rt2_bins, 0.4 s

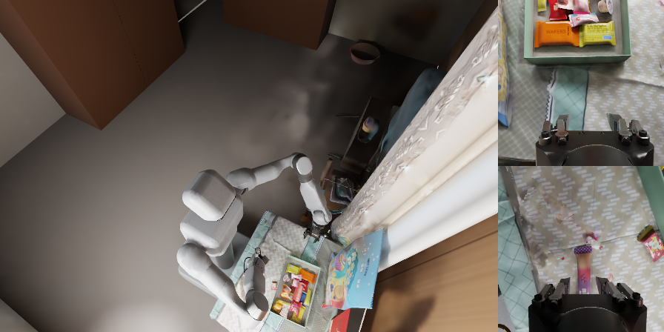R 248 -38 37, 0 0 -100, 96 -30 0, 38. L 461 301 130, 0 -20 -98, -100 -8 2, 56. Camera 367 -347 1858, -25 47 -84, 88 47 0

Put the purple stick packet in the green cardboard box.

0 129 128 118 128 128 129 154 128 128 128 128 128 128 91
